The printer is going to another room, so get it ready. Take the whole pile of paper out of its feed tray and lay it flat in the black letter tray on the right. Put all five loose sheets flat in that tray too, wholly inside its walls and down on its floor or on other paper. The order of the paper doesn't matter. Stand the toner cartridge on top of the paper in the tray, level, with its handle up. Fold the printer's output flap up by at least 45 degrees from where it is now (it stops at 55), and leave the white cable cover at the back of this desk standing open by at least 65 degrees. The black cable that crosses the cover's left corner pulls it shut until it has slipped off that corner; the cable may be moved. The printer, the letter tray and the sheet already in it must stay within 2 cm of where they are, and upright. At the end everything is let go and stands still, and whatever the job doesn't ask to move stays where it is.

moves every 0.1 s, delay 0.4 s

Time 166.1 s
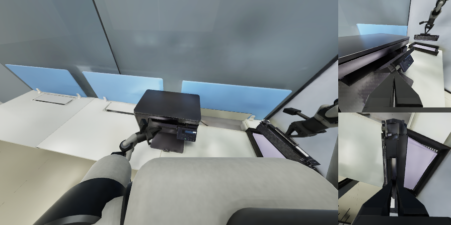C545 R656611315497599512599501513009e616514251 L489614330587509548548499413000e455605215

R527509502503509499491 L503490512
R521515500502505500491 L502492510
R518520504503501500491 L502494509
R515520507503500500491 L502495508
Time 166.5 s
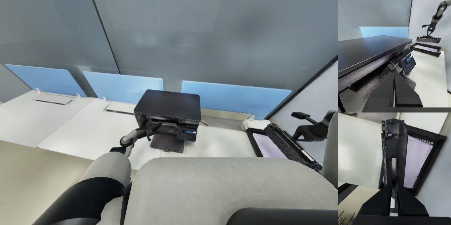C545 R666616312500599513600500502009e617518255 L489610334587509549549500413000e453605219

R512522506 L501497505
R510520507 L500500503e491496503
R508516507503500499491e502518504 L500501502e490495502
R507511507503500500491e502514502
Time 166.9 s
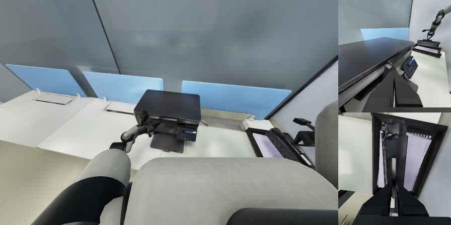C545 R674627310500599513600501495009e618527260 L490607337587508548548500412000e450605222

R507503505
R508500504
R508497508503500498491
R507496510504500498491
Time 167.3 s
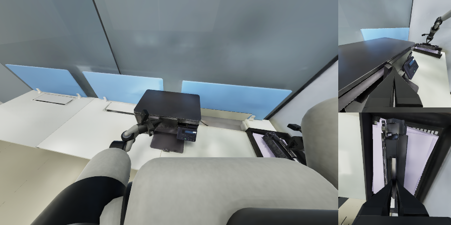C545 R676638310499599514600501495009e618536265 L490607338587509548549500413000e448605223

R506496509503500499491 Le491495501
R506496508 Le489494501
R505498507
R504499507
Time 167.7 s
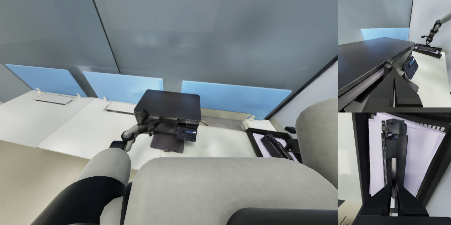C545 R677643309499599513600502496009e618541266 L491608338587509548549499413000e448605223

R504500506
R502499505
R501498505
R501498505
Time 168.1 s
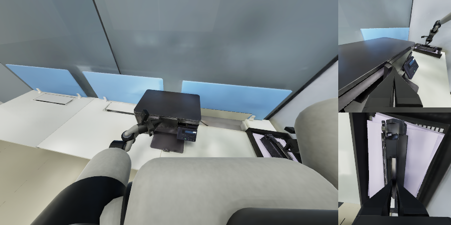C545 R678644310500599514600501495009e618542266 L491608338587509548548500413000e445604223

R501498504
R501498504
R501498504
R501498505
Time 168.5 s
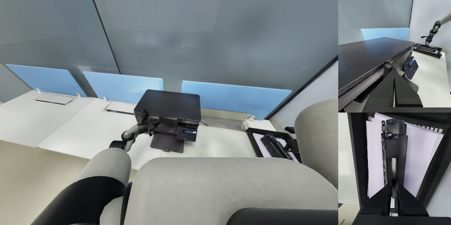C545 R678645310500599515600501495009e618543267 L491608338587509548548499413000e445604223

R501498504
R501498504
R500498504
R500498504
R501497505
R501497505
R500498504
R500498504501500499523 L485502496500500501500
R501497505501500499523 L471505492499499501500
R501497505501500500519 L463510489498499502500
R500496504 L480509490
R500487501 L481511488497501501500
R500480499 L473509487498501502500
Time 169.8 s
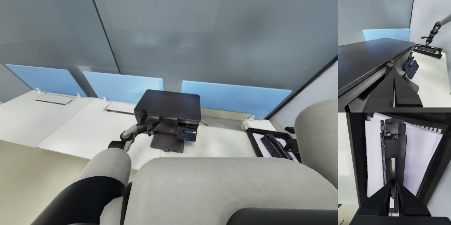C545 R679645310501599514600500495021e618543267 L487607339586508550550500413000e445603223

R501475498 L465512486498500502500
R504480499 L481509488
R501481498 L480509489497500501500
R498480496 L473509487
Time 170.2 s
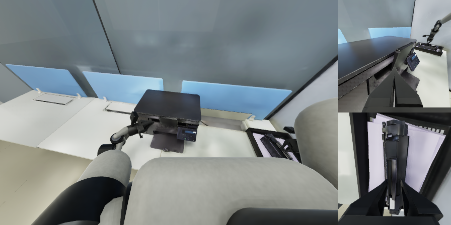C545 R677644311499599515600501495031e618542266 L476609336585510551552501414000e444602220

R498475495 L465512486498500502500
R502479497 L480509488
R496476494 L494504493
R487472490 L501502495
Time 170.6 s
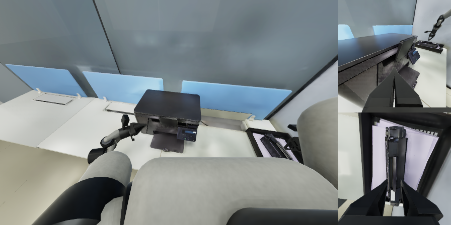C545 R676638310499599515600501496031e619536263 L465612334584511553553501415000e444601219

R489472492 L502501495
R493468491 L502502495
R488470488 L502502495
R487473489 L502502495e507502499
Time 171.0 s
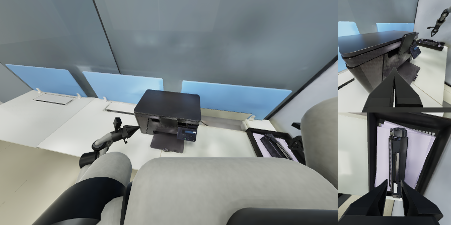C545 R673631308499599515600502496031e619528259 L457614332583513554554501416000e443601218

R495480495 L501501496e508503500
R496484494
R493485493
R493485494
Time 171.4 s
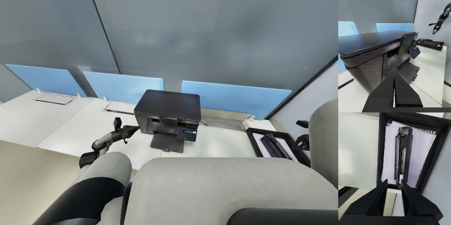C545 R667621304499599515600501496031e618518252 L457614331584513553553501415000e443601218

R497485495
R496489495
R496491496
R497491497
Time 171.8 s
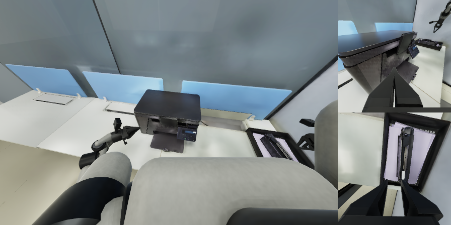C545 R664616302500599515600501496031e616513247 L457615330584513552553500415000e445601218

R497490497 Le506502501
R497491496 Le506502501
R498492497
R500495497
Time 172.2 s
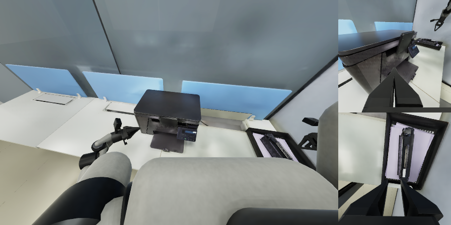C545 R663612300500599516600501496031e615510245 L457615330584513552553500415000e445601218

R500497498
R500498499 L500498501
R500497500
R500497500
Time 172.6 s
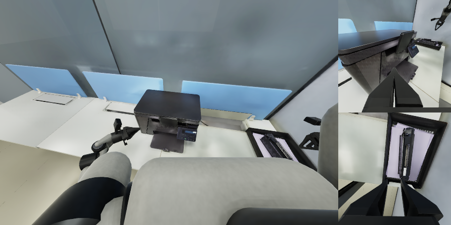C545 R662610299500599516600501496031e615508243 L457615330584514552553499415000e446602218

R500497500
R500498500
hold
hold
